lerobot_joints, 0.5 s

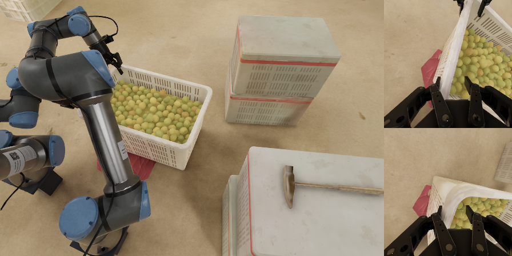R joints -48 -137 -53 -103 75 28, 560 226 279, 0 -46 -89, 49 -77 40, 57. L joints -68 -49 -158 -42 68 -7, 342 172 285, 50 -11 -86, 50 -77 39, 57. Camera 42 -585 1073, 48 32 -82, 56 -83 0
{"right_j1.pos": -48.5, "right_j2.pos": -136.6, "right_j3.pos": -53.4, "right_j4.pos": -103.0, "right_j5.pos": 74.8, "right_j6.pos": 27.5, "right_grip.pos": 65, "left_j1.pos": -68.4, "left_j2.pos": -48.5, "left_j3.pos": -157.5, "left_j4.pos": -41.8, "left_j5.pos": 68.0, "left_j6.pos": -7.4, "left_grip.pos": 65}

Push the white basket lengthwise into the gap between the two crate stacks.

{"right_j1.pos": -48.9, "right_j2.pos": -135.9, "right_j3.pos": -53.6, "right_j4.pos": -103.5, "right_j5.pos": 74.5, "right_j6.pos": 27.3, "right_grip.pos": 64, "left_j1.pos": -69.2, "left_j2.pos": -48.5, "left_j3.pos": -157.1, "left_j4.pos": -41.6, "left_j5.pos": 67.7, "left_j6.pos": -8.2, "left_grip.pos": 64}
